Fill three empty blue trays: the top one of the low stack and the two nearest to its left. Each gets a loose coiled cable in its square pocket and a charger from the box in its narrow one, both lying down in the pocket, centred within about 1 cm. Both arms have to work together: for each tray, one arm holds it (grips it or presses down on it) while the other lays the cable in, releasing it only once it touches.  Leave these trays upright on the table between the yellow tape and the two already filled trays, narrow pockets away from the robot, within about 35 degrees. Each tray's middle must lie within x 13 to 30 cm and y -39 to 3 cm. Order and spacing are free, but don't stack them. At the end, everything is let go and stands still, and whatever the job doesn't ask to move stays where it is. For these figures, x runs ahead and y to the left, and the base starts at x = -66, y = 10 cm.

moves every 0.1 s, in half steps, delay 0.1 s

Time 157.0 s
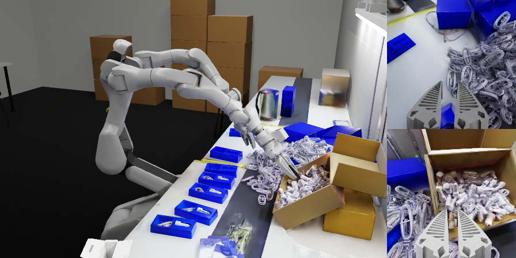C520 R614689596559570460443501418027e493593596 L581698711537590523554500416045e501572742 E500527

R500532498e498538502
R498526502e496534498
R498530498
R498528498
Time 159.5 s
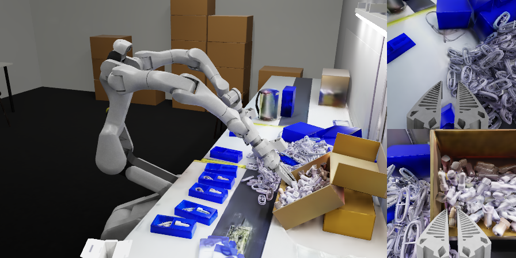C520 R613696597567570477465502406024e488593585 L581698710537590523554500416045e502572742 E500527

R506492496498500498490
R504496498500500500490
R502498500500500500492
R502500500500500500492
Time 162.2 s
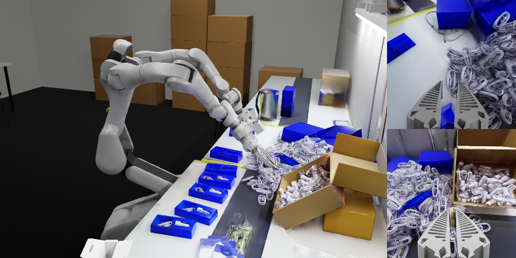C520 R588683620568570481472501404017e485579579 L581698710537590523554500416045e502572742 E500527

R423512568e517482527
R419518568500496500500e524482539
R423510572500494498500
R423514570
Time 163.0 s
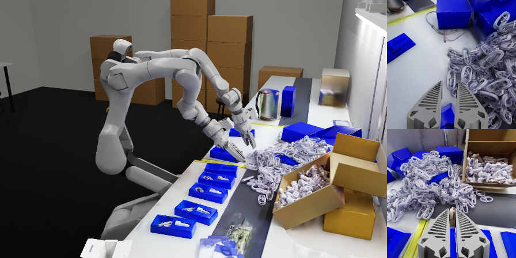C520 R557688646571568484476502403017e493577598 L581698710537590523554500416045e502572742 E500527

R421532554
R429542529
R443544519
R466532506e506514540
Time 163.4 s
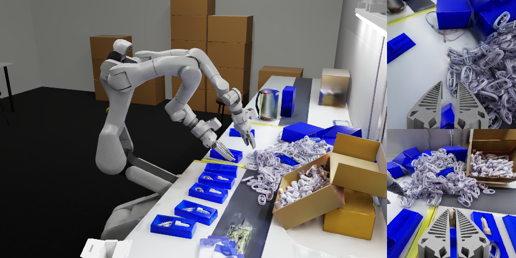C520 R546692653573566485478502403017e496577613 L581698710537590523554500416045e502572742 E500527

R480522499e503506522
R490510500
R494508498
R494508498
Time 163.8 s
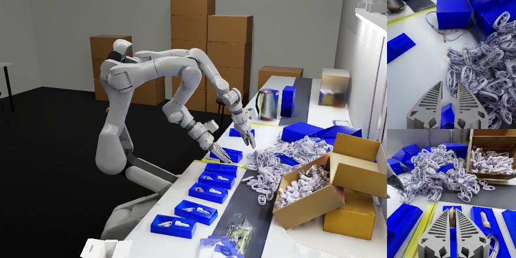C520 R544694654573567485478502403017e497578617 L581698710537590523554500416045e502572742 E500527

R496506496
R496506496
R498506498
R498504500
R498504500
R498504500
R498504500
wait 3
R510510498500498500500 L510512504502500500495
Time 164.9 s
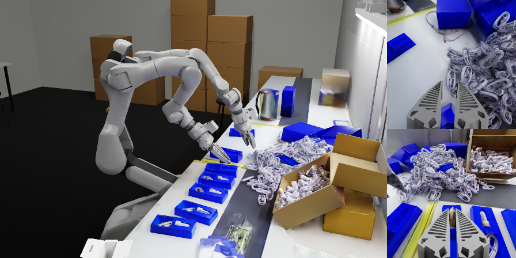C520 R544695653572567484478501403017e497579616 L581698711537590523554500416044e502573741 E500527

R518520497 L518522509502502500495
R520524497500496500500 L521534513
R518526499e502506508 L523538513
R512522501e503504514 L516534509
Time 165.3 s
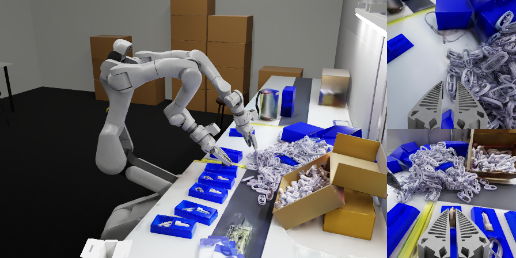C520 R547699652572568485479502402017e497580616 L585702713537590524554500416040e502575740 E500527

R506516504 L508532506
R504512502 L502526502
R502512500 L500522498e502522504
R502506500 L498518498e502522506
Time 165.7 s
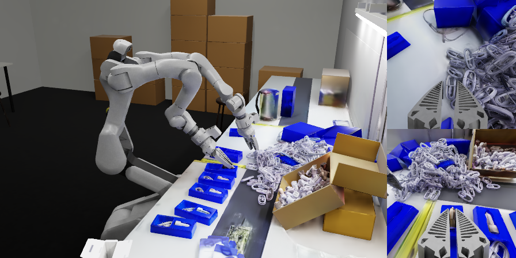C520 R548702653572567486480501402017e497582617 L587706713538589523553499415040e503579739 E500527

L492524504
R502500502500498500514 L496520506
R502500502500498500512 L500516502
R502500500500500500509 L500510498
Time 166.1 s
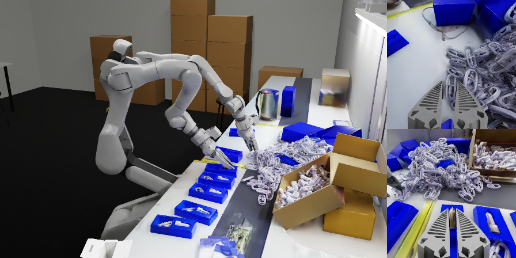C520 R548702653573567486480502402026e497582617 L587709714537590524554500416040e503581739 E500527

L498508496
R502482498 L500506498500502500495
R502464498500498498500 L500504498500502500495
R506466490500480496495 L500504498500502502490
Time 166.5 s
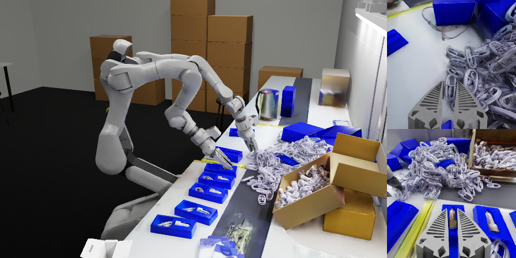C520 R546700652572568488483501401027e497579615 L587709714537590524554500416033e503582739 E500527

R513472483500464492490 L498504498500502502490
R515482477502456490490 L498504498500500500490
R515486483503450488491 L500504498500500500490
R511488483502448490492 L500486498500500500495
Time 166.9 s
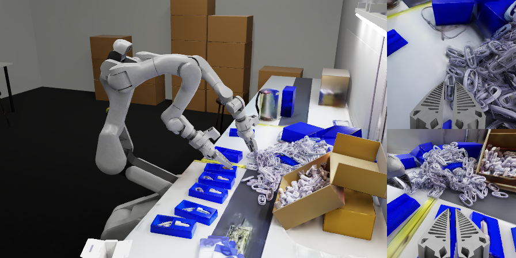C520 R547699648576564512514502401009e493574602 L586709713537590524553500415027e503580740 E500527

R509490488502448490495e421520268 L500466498500500500495
R513496471500446490495e370536224 L496432498500502500495
R514502457498440490500e350532253 L496408496498502500505
R514508449494438490500e355526311 L471428473500522504500
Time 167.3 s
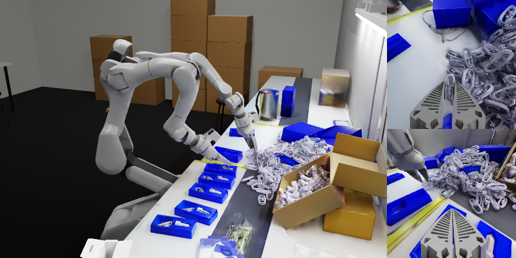C520 R546699653570561537543505410000e484575581 L585699712537590523552500415027e502575743 E500527

R516510449494444494500e388514383 L448456455502542506500
R520504461496460496500 L431480443500552508500
R517494487498468496505 L429488441500554506500
R514500493498480496500e475520479 L427494442500554506500
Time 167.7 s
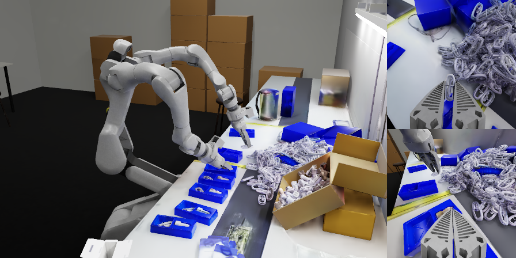C520 R547701648555561558572502430000e468580561 L570695700539592509517503401027e499565748 E500527

R512506495498490496500e471534475 L427494440500552508500e488458505
R504516490 L427494442500552508500e490456495
R496518496 L431488439502554506500
R498510500e479526485 L429492439502554508500
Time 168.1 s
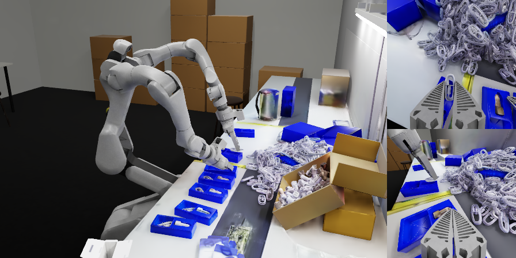C520 R549702648554560559573500432000e464584559 L555694688535594496480503402027e497559749 E500527

R496508500e471530481 L427496440502554508500
R494510492 L425498442502554508500
R494510494 L423498442502554508500
R494508498e477522487 L423500440502554508500
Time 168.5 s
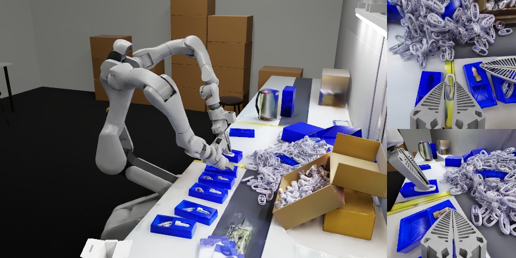C520 R549702648555560559573500432000e461587557 L540694675526595485445502417027e496555746 E500527

R494508498e471528485 L423502436502554508500
R492512492 L434514429502548506500
R494508496 L446524423504542504500
R496506498 L463526440504528504500
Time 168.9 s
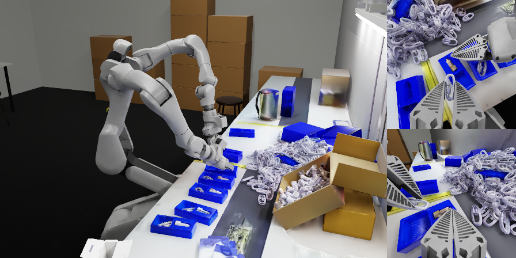C520 R549702647555560559573501432000e458590555 L528697661517596479422500438027e497556738 E500527

R496506498e482520491 L474522457504518504500e512526463
R496506498e482520491 L489512481502508502500e509520488
R494510494 L494510498
R496508498 L502504504
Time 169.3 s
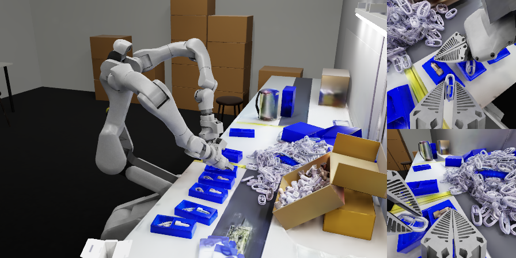C520 R549702647555560559573501432000e456591555 L525699656514597479418499442027e499558733 E500527

R496506498 L504502504
R496506498 L504502504
R498506498 L506500504
R498506498 L504500502
R496506498
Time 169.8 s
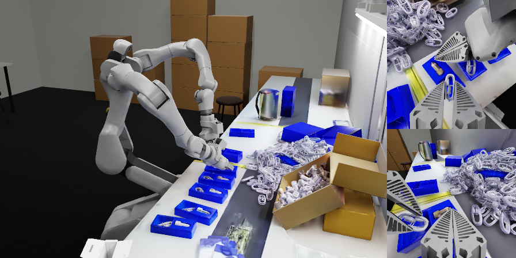C520 R549702647555560559573501432000e456591554 L525699657514597479418500442027e499559733 E500527

R496506498
R498506498
R498504498 L502510498500502500500
R496500498 L502518496500504500500
R496500498 L498528496
L496530498
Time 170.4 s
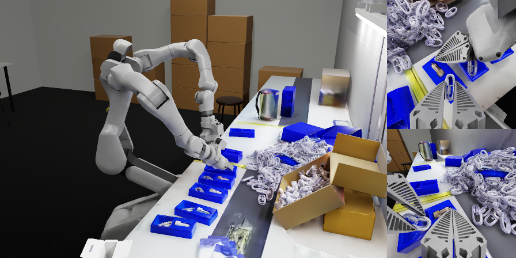C520 R548702648554560559573501432000e455592554 L526702657515597480417501444027e499561732 E500527

R500502496e486512495 L496530496
R502502496e486514495 L498528494
R500504494 L500524494
R500504496 L500518494
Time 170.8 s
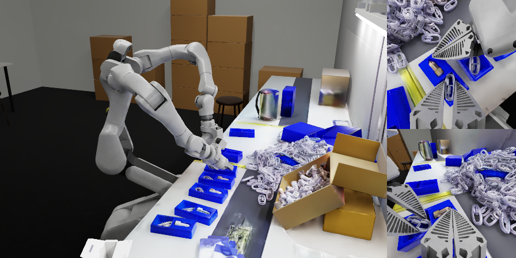C520 R548702647554560559573501432000e454593554 L526707657514597480417501444027e500563731 E500527

R500502498 L500514494
L498514494
L498510494
L500506496
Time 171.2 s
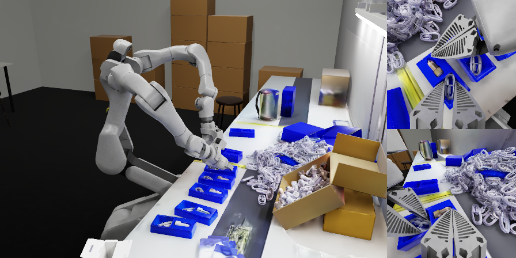C520 R548702647554560559573500432000e454593554 L526709657514597480417501444027e501565731 E500527

L498504496
L498504496
L498504498
L498504498
L498504496
L498504496
L498504498498500500514
L498504498498500500507
L498504496
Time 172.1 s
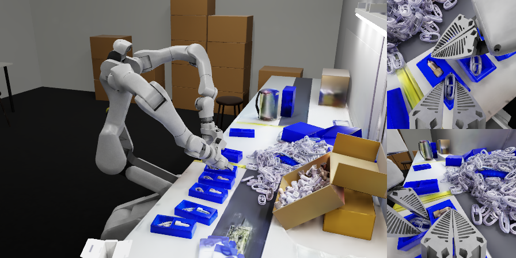C520 R548702647554560559573501432000e454593554 L526709657515597480417501444035e501565731 E500527

L500502496
hold
hold
hold
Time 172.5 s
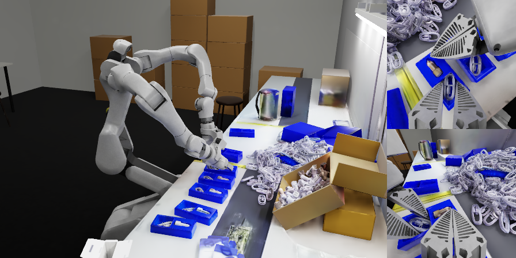C520 R548702647554560559573501432000e454593554 L526709657515597479417500444035e500564731 E500527

hold
L498486502
L496470506
L497454512
L497446518
R502486500 L504432536496500496500
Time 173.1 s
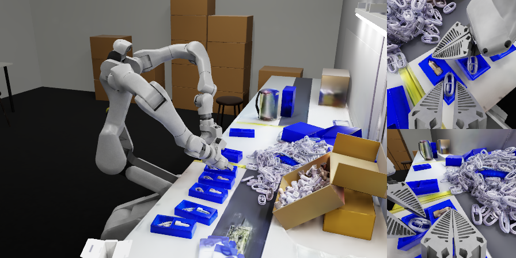C520 R548702647554560559573501432000e453592553 L524702658514597478417500444034e499560737 E500527

R502472498 L513420553492500492500
R503446482498508502500 L517416559490500491500e468464614
R511422469498516502500e437482477 L519418553490498491500e459472612
R518406461496520500500e427488478 L512442547492498494500
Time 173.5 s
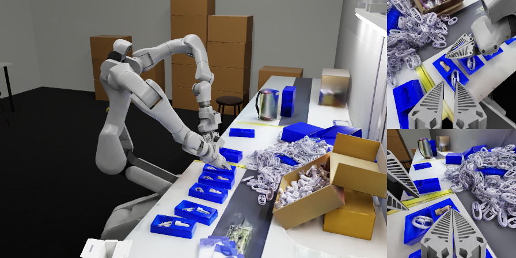C520 R544696643554565554569502428000e446590551 L526686668520594471417500444034e493553753 E500527

R518408455496522500500 L512458535496500496500
R520422465498518498500 L505478520
R523434477500512498500 L502492510
R519458489500506498500 L500498506
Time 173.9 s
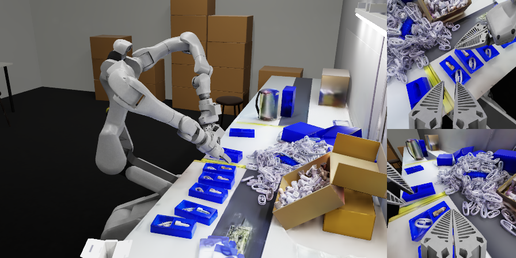C520 R545686637558567547562502421000e437589549 L527682671521593469417500444034e490551761 E500527

R518472497 L500500506
R514482499
R512484499
R512486499
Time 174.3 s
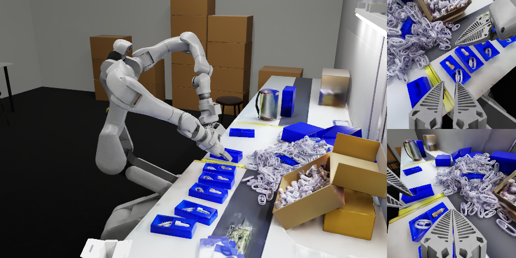C520 R545684636558567546561502421000e435589549 L527682672521593470417500444034e490551761 E500527

R510490502
R508492502
R504496500
hold
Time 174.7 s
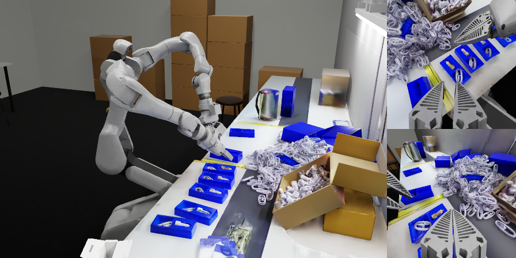C520 R546683636559566546561501421000e435589549 L527682672521593470417500444034e490551761 E500527

hold
hold
hold
hold
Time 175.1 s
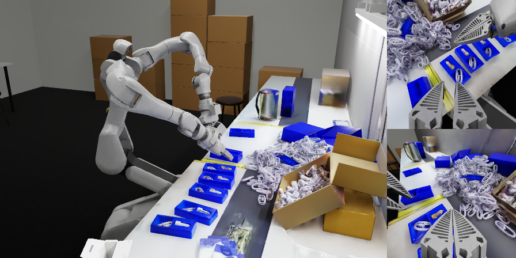C520 R546683636559566546561501421000e435589549 L527682672521593470417500444034e490551761 E500527

hold
hold
hold
hold
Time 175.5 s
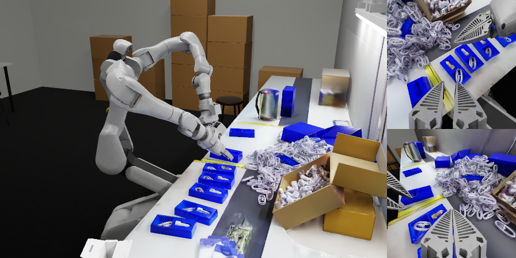C520 R546683636559566546561501421000e435589549 L527682672521593470417500444034e490551761 E500527

hold
hold
hold
hold
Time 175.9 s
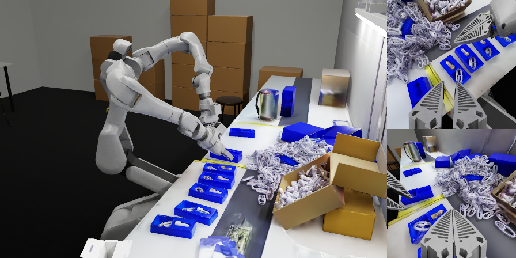C520 R546683636559566546561501421000e435589549 L527682672521593470417500444034e490551761 E500527

done
